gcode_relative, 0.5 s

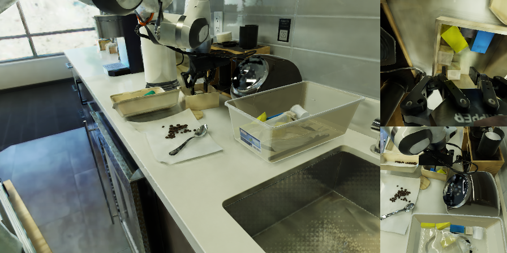R 778 232 45, 16 19 -97, -92 38 -8, 54. Camera 79 -440 377, 61 65 -45, 70 -71 -6

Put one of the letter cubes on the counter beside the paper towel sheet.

G91 G1 X-1.4 Y-0.2 Z-3.7 A0.2 B0.1 C-0.1 S53.6
